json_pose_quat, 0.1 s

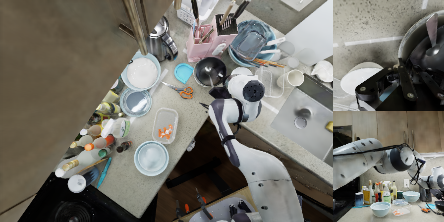R 778 -377 80, 29 -23 -93, 88 45 16, 6. Camera 718 3 861, 5 -3 -100, -44 -90 0
{"arm": {"position": [0.778, -0.377, 0.080], "rotation": [0.187, 0.524, 0.831, -0.021], "gripper": 0.006}}

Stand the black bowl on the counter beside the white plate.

{"arm": {"position": [0.762, -0.360, 0.138], "rotation": [0.194, 0.525, 0.828, -0.018], "gripper": 0.000}}
